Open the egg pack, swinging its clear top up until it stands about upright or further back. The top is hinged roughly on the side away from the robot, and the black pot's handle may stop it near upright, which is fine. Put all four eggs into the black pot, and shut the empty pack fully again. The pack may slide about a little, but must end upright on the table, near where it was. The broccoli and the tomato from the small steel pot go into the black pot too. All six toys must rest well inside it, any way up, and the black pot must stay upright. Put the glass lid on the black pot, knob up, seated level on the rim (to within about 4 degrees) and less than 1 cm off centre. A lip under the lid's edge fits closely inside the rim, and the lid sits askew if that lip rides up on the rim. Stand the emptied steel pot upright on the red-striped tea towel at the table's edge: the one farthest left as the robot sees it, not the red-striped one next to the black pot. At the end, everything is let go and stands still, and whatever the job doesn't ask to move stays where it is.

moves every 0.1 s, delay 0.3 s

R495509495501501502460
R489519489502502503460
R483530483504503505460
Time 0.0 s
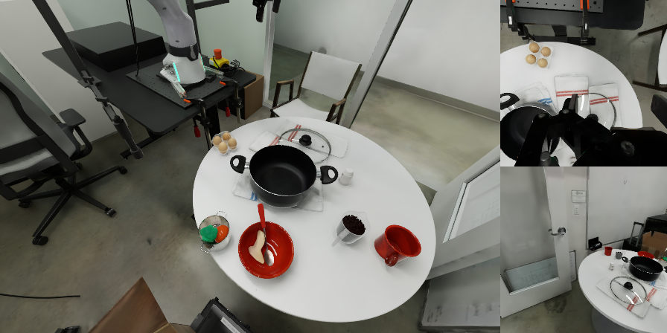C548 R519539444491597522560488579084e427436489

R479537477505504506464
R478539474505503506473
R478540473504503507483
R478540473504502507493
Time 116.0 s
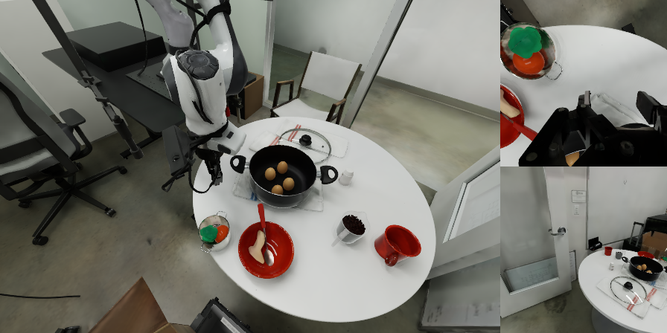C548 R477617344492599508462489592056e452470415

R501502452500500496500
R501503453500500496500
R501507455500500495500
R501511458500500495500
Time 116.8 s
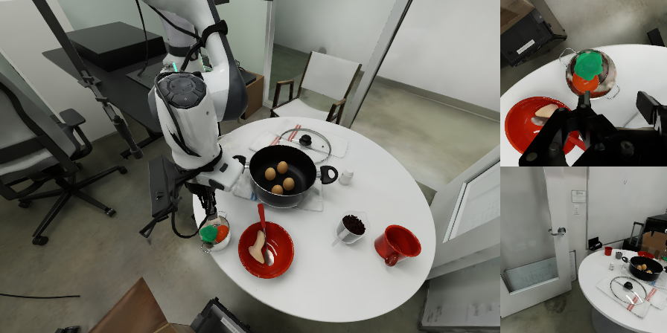C548 R477619317495600501465497594056e451484407

R500516492501499496500
R500514494501499496500
R500513495500499496500
R500511495500499496500
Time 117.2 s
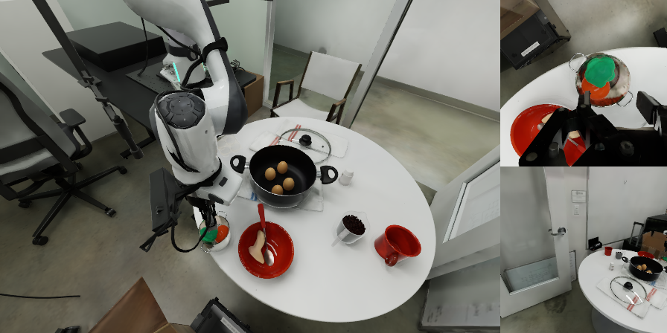C548 R477624314496600500465498594056e451491405

R500510495500499496500
R499507496500499496500
R499507496500499496500
R499507496500499496500
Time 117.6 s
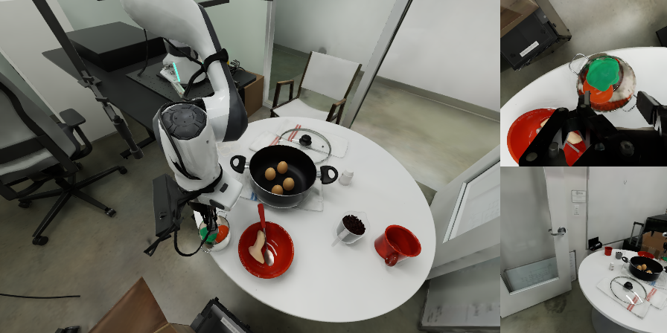C548 R478629313497600500466499594056e451494404

R499506496500499496500
R498503496501499496500
R498501496501499497500
R498499496501499497500
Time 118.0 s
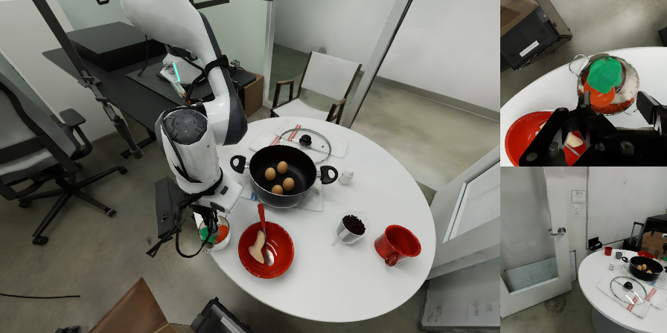C548 R478631313497600499466500594056e451496403

R499498496501499497500
R499498497501499497500
R498498498501499497500
hold
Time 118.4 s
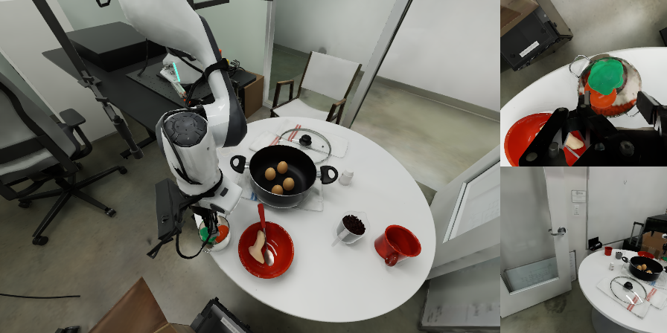C548 R478632313497600499466500594056e451497403

hold
R502500502
R504500502
R503500502
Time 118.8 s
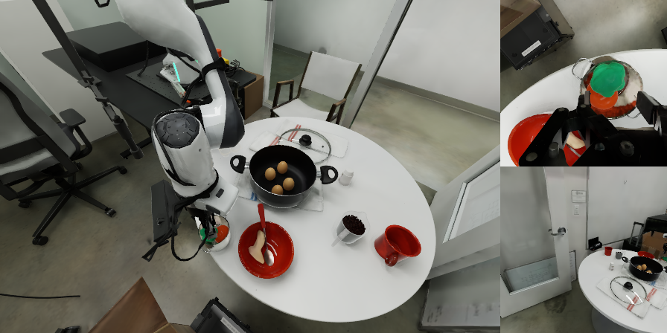C548 R477632312499600499465501594056e451497403

R502500501
hold
hold
hold
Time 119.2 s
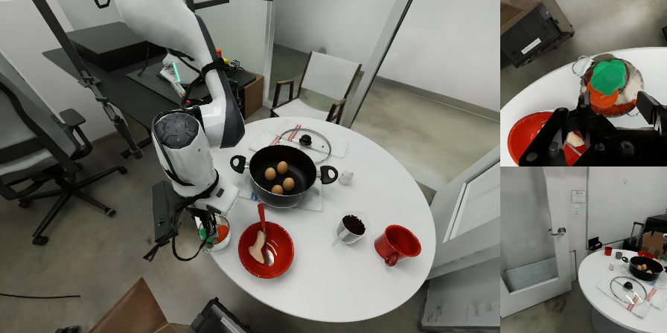C548 R478632312500600499465501594056e450497403

hold
hold
hold
R500503502500494500500
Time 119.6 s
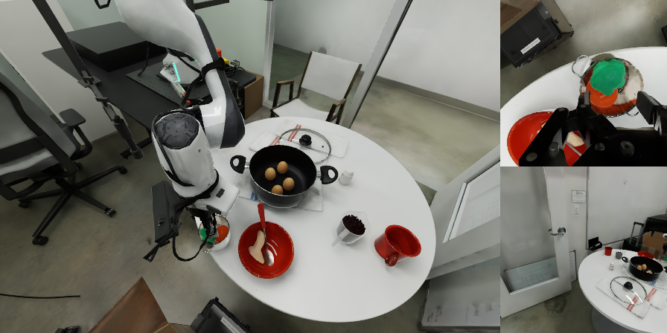C548 R477632312500600500465500594056e450497403

R501505502500488500500
R501505502500489500500
R500506502500486501500
R499507501499483501500
R499505500499486501500
R498504500499491501500
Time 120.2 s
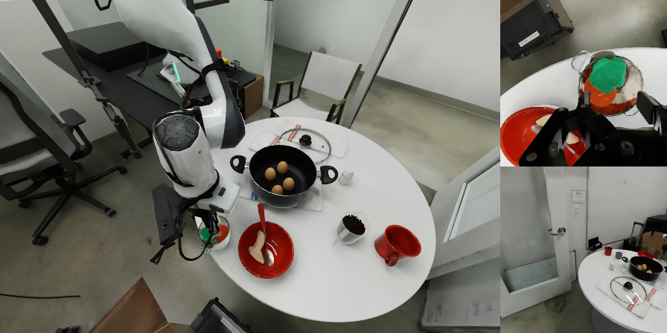C548 R478633313501600501457500590056e450498402

R498502498499495501500
R498500498499497501500
R499500498
hold
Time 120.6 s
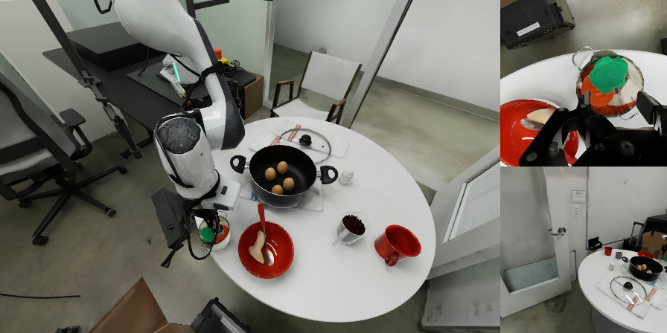C548 R478634314501600501447500585056e449499402

hold
hold
hold
hold
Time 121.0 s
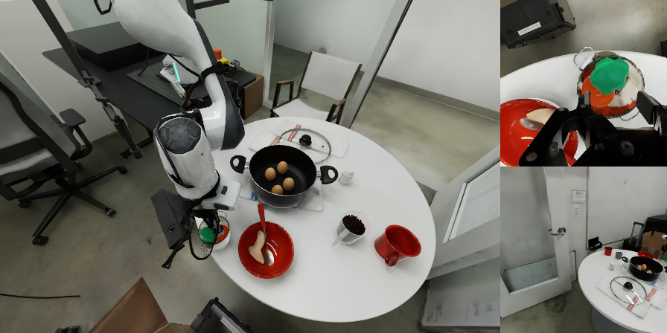C548 R478634313501600501446500584056e449499402

R500503499
R500506499499499500500
R500507499
R500509499
R501510498
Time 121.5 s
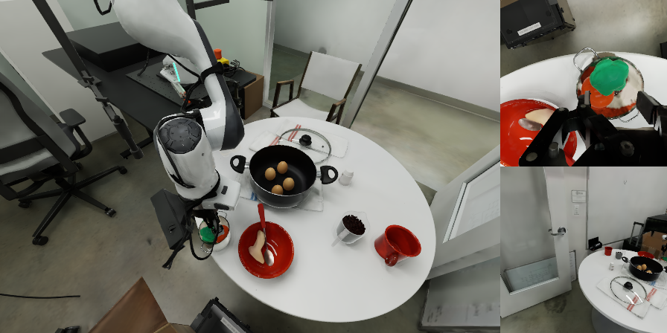C548 R478635313500600501445500583056e449499402

R501509497
R501509497
R501510496
R501509496
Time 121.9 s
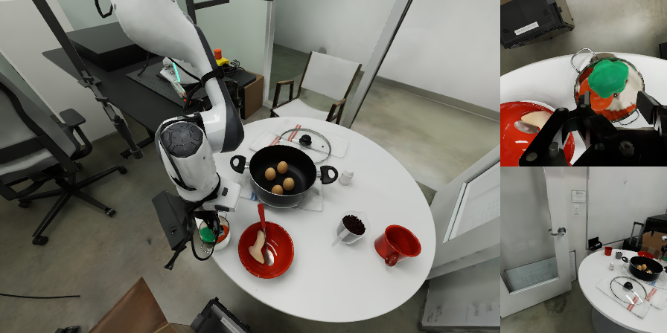C548 R478637314500600501445499583056e449501401

R501509496
R501510496
R501507496
R502506495
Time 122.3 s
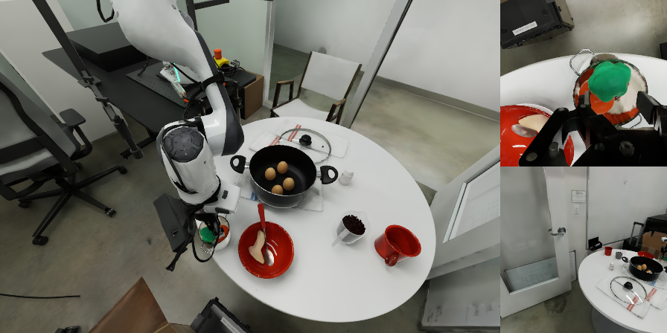C548 R478640314500600501445499583056e449503401

R502505494
R502505494
R502505494
R501506495
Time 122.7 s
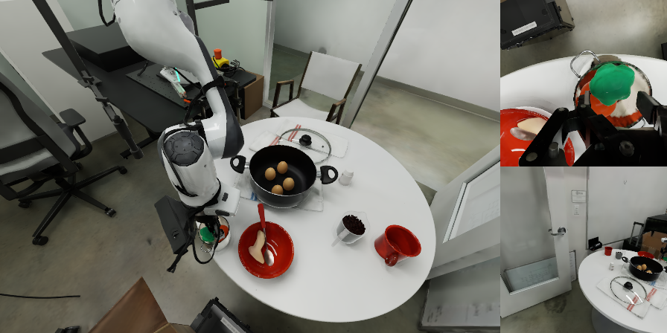C548 R478642313500600501445499583056e449505401

R501507496
R500507497
R499507497
R497505496
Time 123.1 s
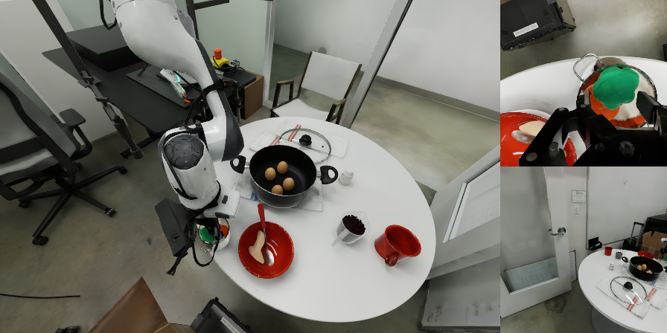C548 R478643312500600501445500583056e449507401

R495503495
R495501495
R497501496
R499501498
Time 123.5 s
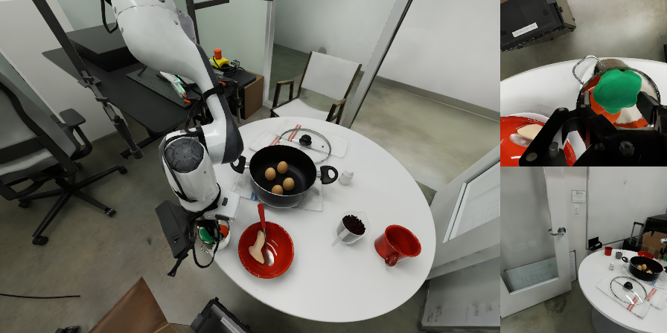C548 R477645312500600501445500583056e449509400

R502501500
R502500501
R502500500
R502500500500499501460
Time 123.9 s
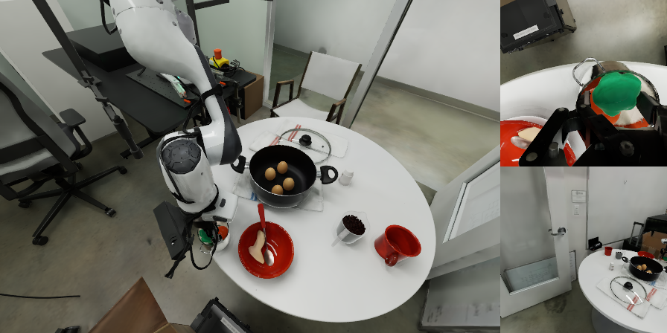C548 R476645311501600500445500583056e448509400

R502500500500499501460
R502500501500499501460
R502501501500499501460
R502501501500499500460
R501501501500499500460
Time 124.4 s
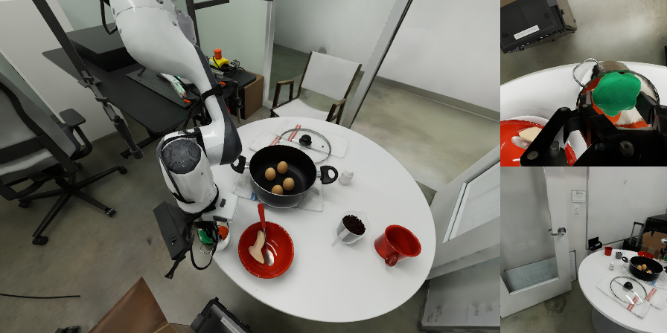C548 R476645311501600500445500583052e448509400

hold
hold
hold
hold
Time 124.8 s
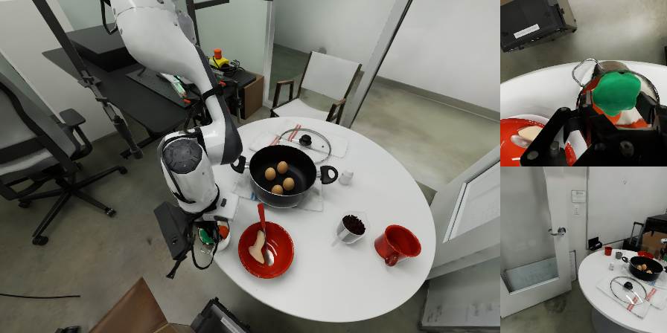C548 R477645311500600500444500583052e449509400

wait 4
R502495502
R503490503
R504479503
R503469504
R502458505
R501451507
R503446513
R505444519
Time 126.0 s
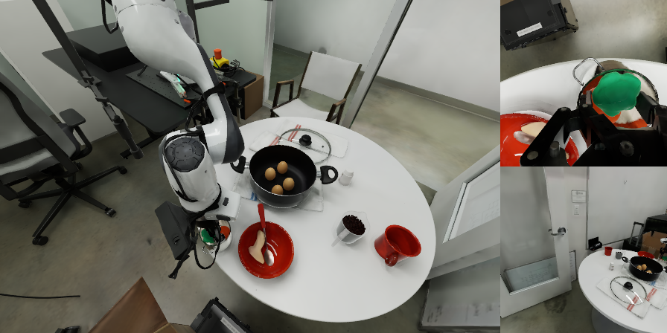C548 R478643310500600499443501582052e449507401

R508443526
R510443530503502501490
R514446536503502501490
R517449540502503501490
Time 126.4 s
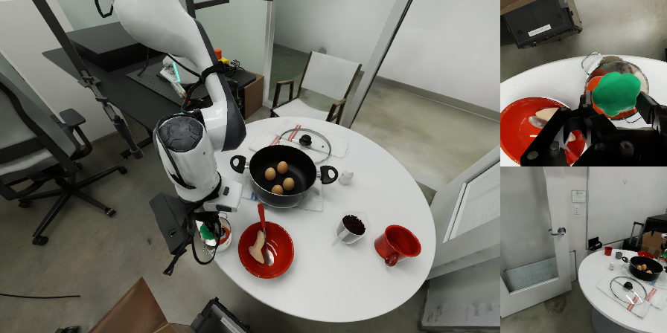C548 R480631309501600498442502582052e449499402

R521459546502506500490
R523466550502509500490
R525477551502511500490
R526485551500512500490
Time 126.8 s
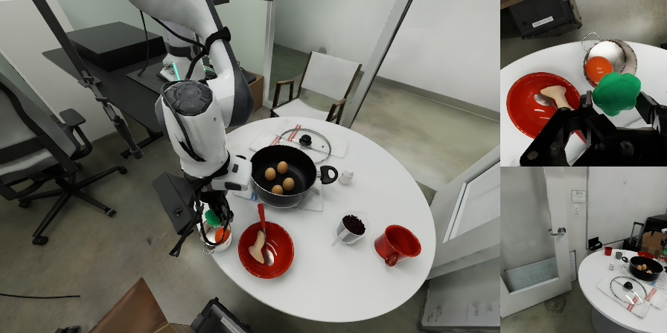C548 R485619315500600498442502581052e451487406

R526490549500512500490
R525493548499513500490
R524493546499513500490
R523493543498513500490
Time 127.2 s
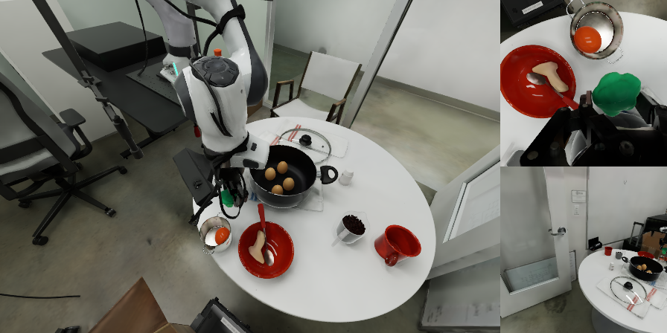C548 R494615327500600501448500585052e454479410

R523492543498514501490
R524492543498515501490
R524491542499516500490
R522491540499515500490
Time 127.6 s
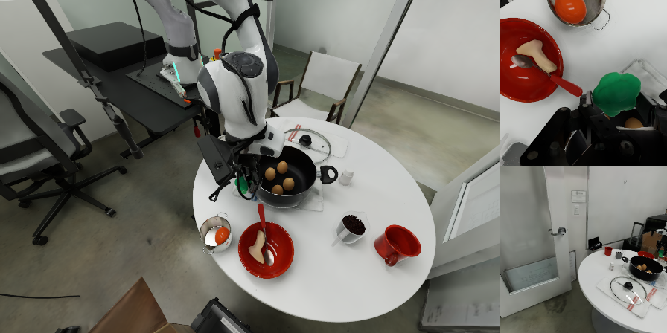C548 R504617339501600501457499590052e460476414

R518491535498514500490
R513490529498512500490
R510490525498511500490
R507489521498510500490
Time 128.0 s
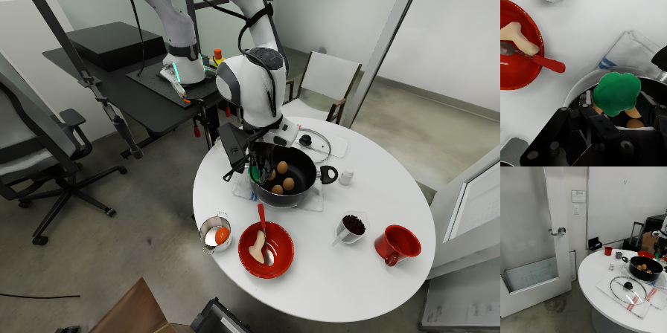C548 R513619350500600501468499595052e466474418

R504489516498508500490
R502489514499507500490
R502489513499506500490
R502489512499506500490
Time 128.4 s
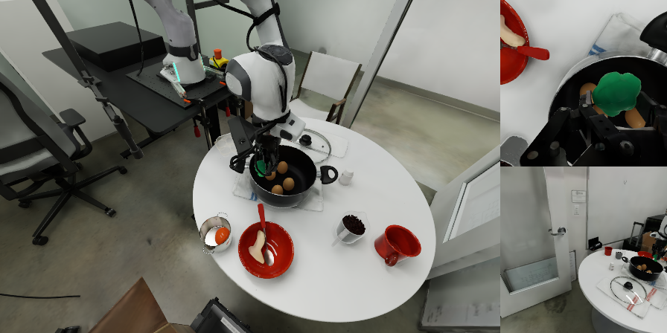C548 R518620356500600501476499597052e469473420

R502489513498506500490
R503489513498506500490
R502488513498506499490
R500488510499505499490
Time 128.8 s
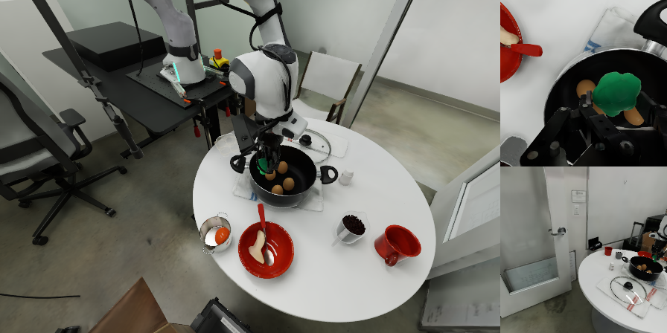C548 R520620358500600501479499598052e471472421

R498488508499504499490
R497488506499503500490
R497488506499503500490
R497488506499503500490
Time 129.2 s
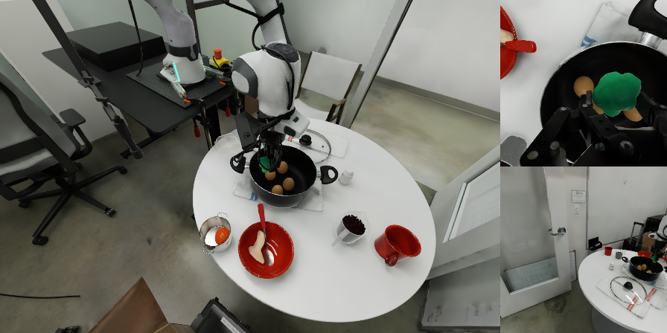C548 R521620360500600501481499598052e472472422

R497488506499503500490
R497489505
R498491504
R498495503
hold
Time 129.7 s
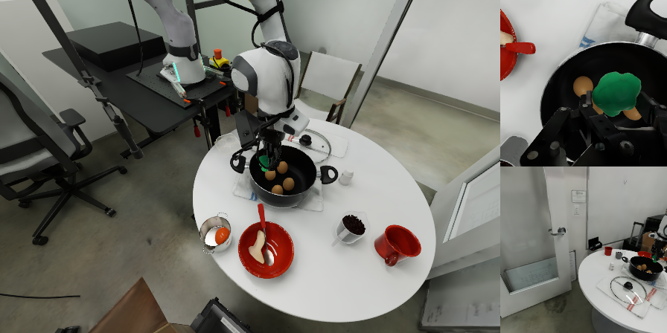C548 R521619361500600501483499599052e472471423

hold
R500503498
R501503498
R501502497
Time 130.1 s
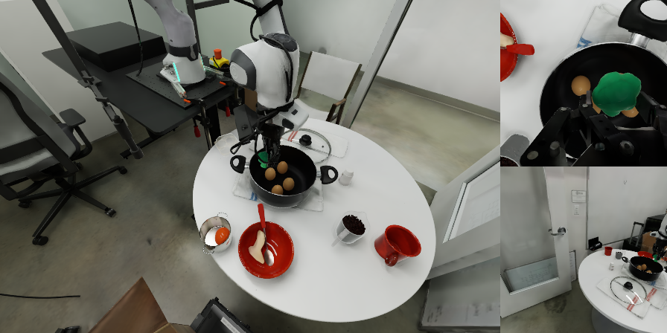C548 R520616362500600500484500599052e471468424

R502502498
R502502498
R502502498
R501502498
R501502498
R501502497
R501502497
R501502497
R501502498
R501502498
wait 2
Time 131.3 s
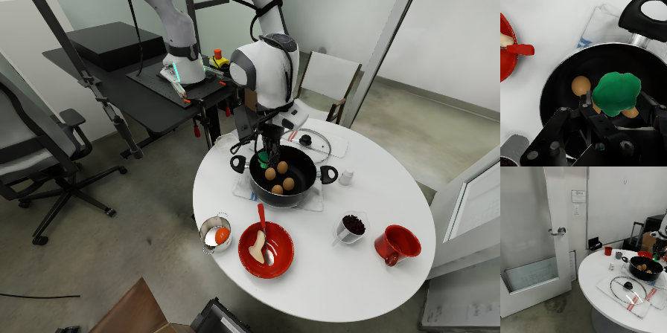C548 R520617362500600500484500599052e471469424

hold
hold
hold
R499511501
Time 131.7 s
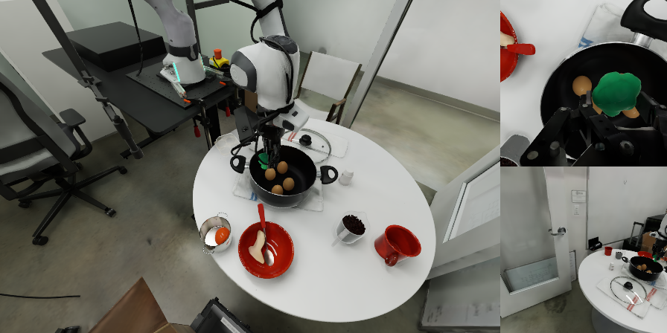C548 R521617362500600500484500599052e471469424

R499522501
R499536500
R500546499
R501545498
R503543497
R504538497
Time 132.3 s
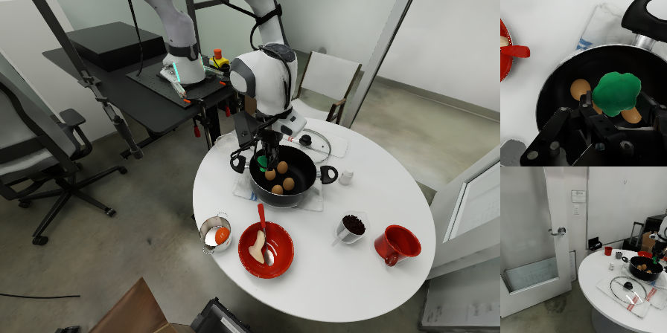C548 R520623362500600500484500599052e472473422

R504532496
R504526496
R504519497
R504515497
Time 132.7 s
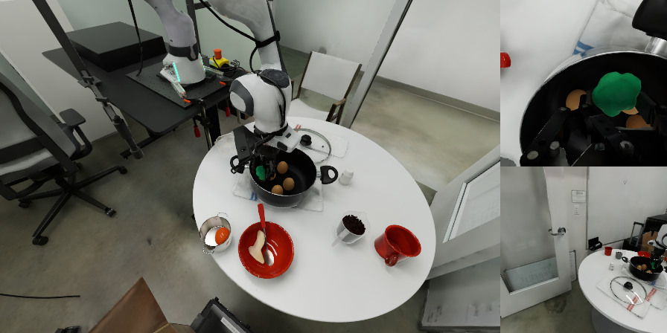C548 R519635362500600501484499599052e475482418

R503512498
R503511498
R502511498
R502509498
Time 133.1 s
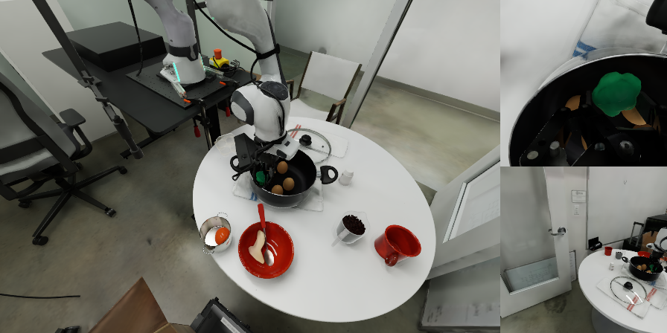C548 R520642362500600501483499599052e476487416

R502509499
R502509499
R502507499499501500514
R501505499499501500510
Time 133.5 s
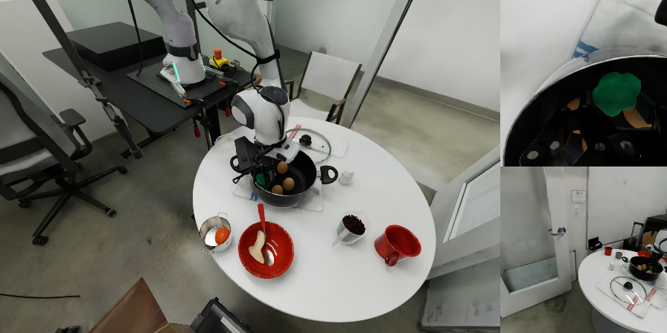C548 R520644362500600501483499599052e477490415

R501503499499501500510
hold
hold
hold
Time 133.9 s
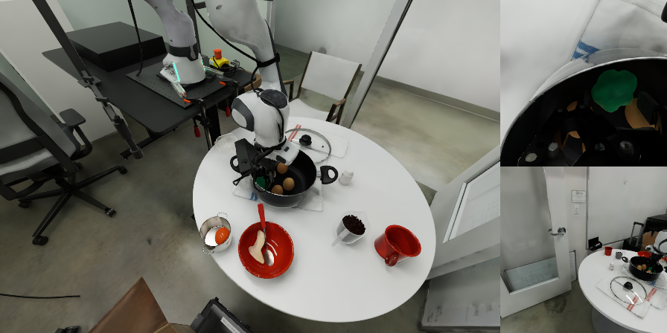C548 R520646362500600501484499599060e477491415

hold
hold
hold
hold
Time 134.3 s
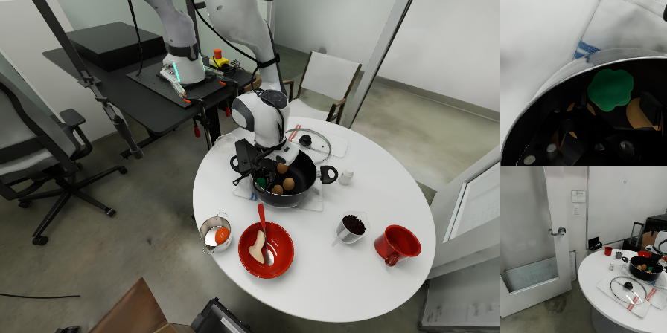C548 R520646361500600500484500599062e477491415

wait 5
R500485500
R500471501
R500456501
R498444504
R495442509502501501500
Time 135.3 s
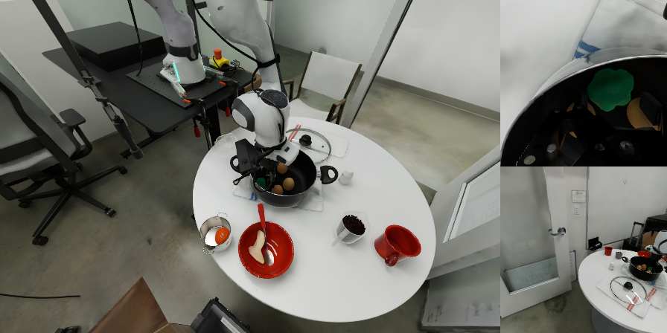C548 R521646361500600499484501599062e478491415

R492443513503502501500
R487452511504502501485
R483459507504502501485
R475469497504503501488
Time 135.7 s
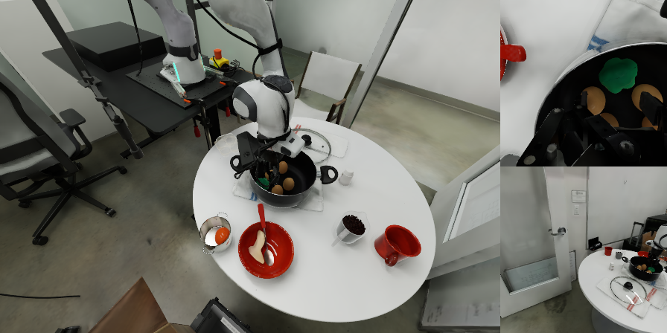C548 R523635357501600496485504599062e476484417

R469476489504504500500
R464484482504504500500
R463489478504503500500
R466491476504501500500
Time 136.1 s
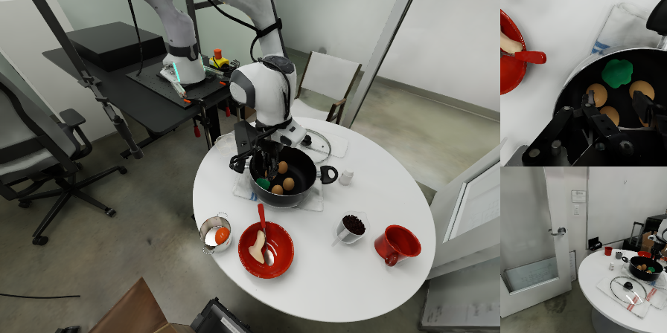C548 R519625354500600496487504599047e473477420

R469492473504500499500
R471494471504500499500
R474497471504500499500
R474500470504501498500
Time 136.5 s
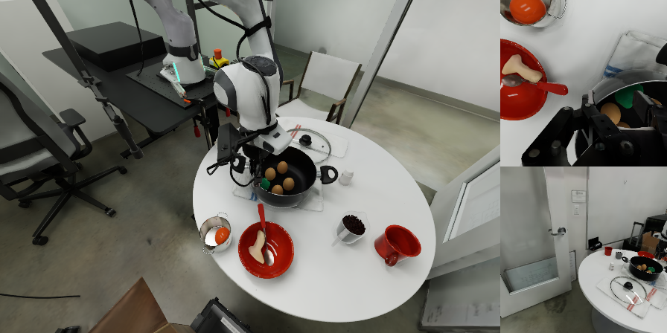C548 R508623346499600496493504600048e467476417

R475501469504501498500
R476502469504501498500
R475502468504500498500
R475501467504500498500
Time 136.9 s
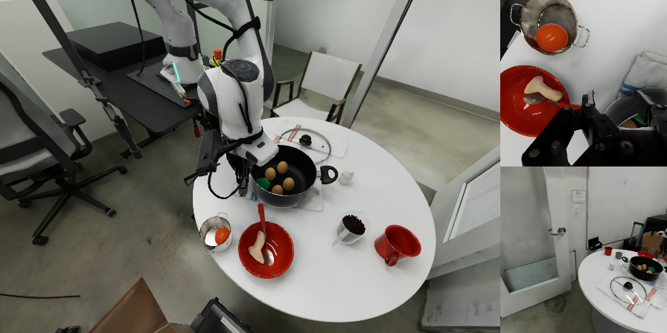C548 R499621336498600496496504600048e462477414

R476501467504500497500
R476503467504501497500
R476506467504501497500
R480512472504501497500
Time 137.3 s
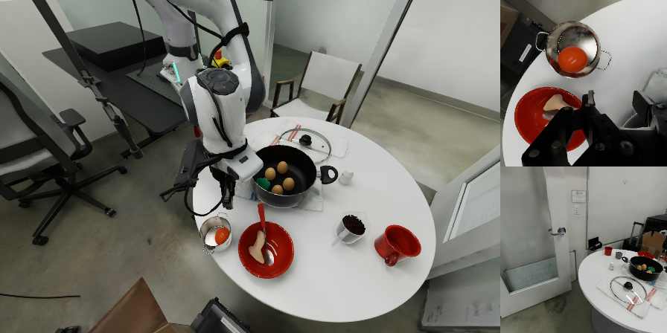C548 R490621325498600496498504600048e458481410

R484518476504501497500
R492516485503500497500
R498519492503499497500
R502519497503499497500
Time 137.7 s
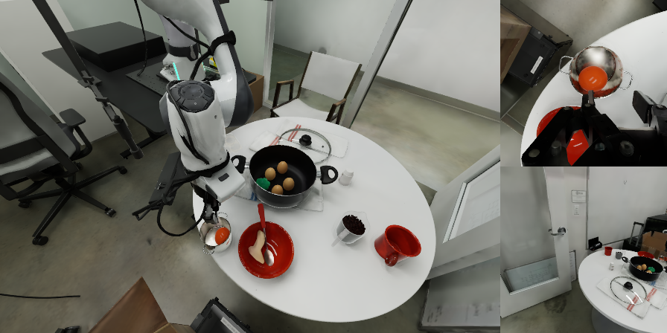C548 R481622316498600497502503600048e455487407

R502518498503499497500
R502515499503499497500
R502512499503499497500
R502510499502499497500
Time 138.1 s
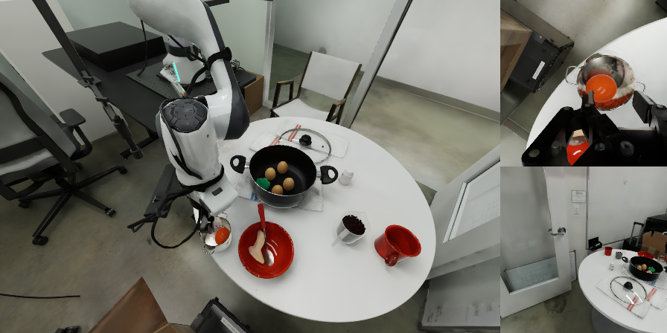C548 R479628313498600497503503600048e454493404

R502509499502499497500
R502509499502499497500
R502510499502499497500
R502508500502500497500
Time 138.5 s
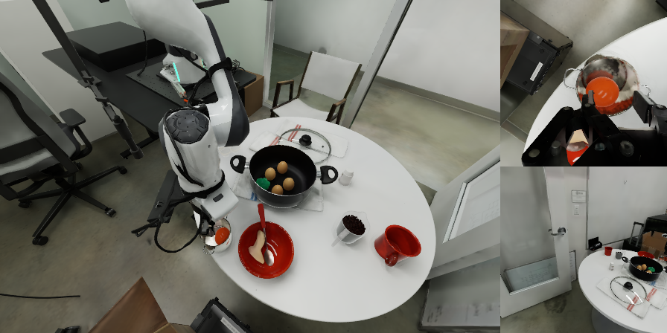C548 R479632313498600498504502600048e454496403

R502506500502499497500
R502503500502499497500
R502500499501499497500
R502499499501499497500
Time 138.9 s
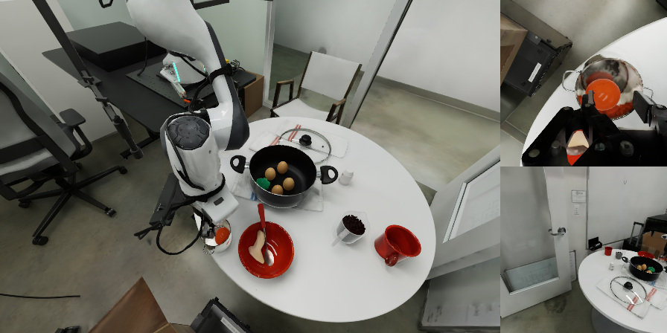C548 R479635313498600498504502600048e454499403

R502499500502499497500
hold
hold
hold
